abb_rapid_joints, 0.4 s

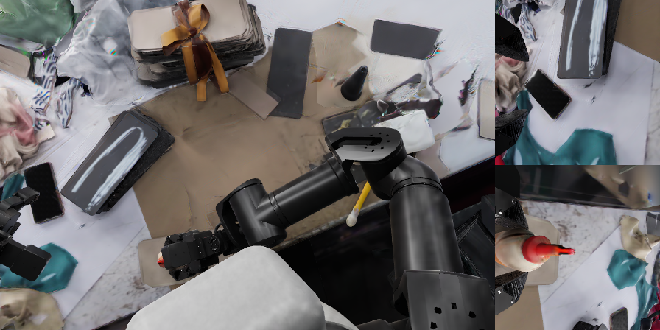R joints -64 -24 111 -115 -58 30 -13, 201 159 59, 1 69 -72, 100 0 1, 53. L joints -8 107 -30 -125 -22 -3 -46, 386 414 206, 32 5 -95, -65 74 -18, 65. Camera 174 -42 1023, 22 -6 -97, -26 -96 0
T_ROB_R: MoveAbsJ [-63.9,-23.5,110.6,-114.9,-57.9,29.7,-12.6], vmax, fine, tool0;
T_ROB_R: g_MoveTo 53.3;
T_ROB_L: MoveAbsJ [-8.0,107.1,-29.8,-125.3,-21.7,-2.7,-46.1], vmax, fine, tool0;
T_ROB_L: g_MoveTo 65.3;

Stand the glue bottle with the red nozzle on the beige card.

T_ROB_R: MoveAbsJ [-63.0,-23.3,111.2,-113.6,-57.1,28.6,-12.0], vmax, fine, tool0;
T_ROB_R: g_MoveTo 77.6;
T_ROB_L: g_MoveTo 65.0;
